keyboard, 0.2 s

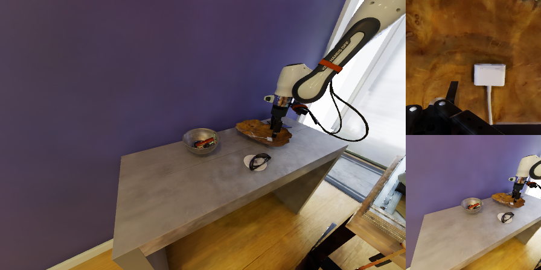R 388 394 632, 0 100 -1, -30 -1 -95, 87. Camera 458, 0 54 84, 100 1 0

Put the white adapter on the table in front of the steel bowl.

-
